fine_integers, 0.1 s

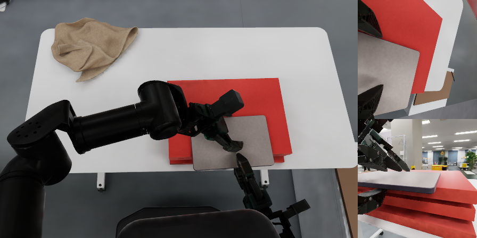R 283 -181 105, 94 26 -22, -22 -6 -97, 37. L 377 -200 96, 7 -71 -70, -96 -24 15, 96. Camera 147 15 884, 33 -3 -95, -3 -100 2
28340,-18111,10468,-15094,11496,-9171,3709,37656,-20049,9567,19796,-14536,6931,9560

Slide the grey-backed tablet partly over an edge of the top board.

28296,-18122,10366,-15049,11541,-9111,0,37662,-19823,9998,19797,-14535,6945,9555
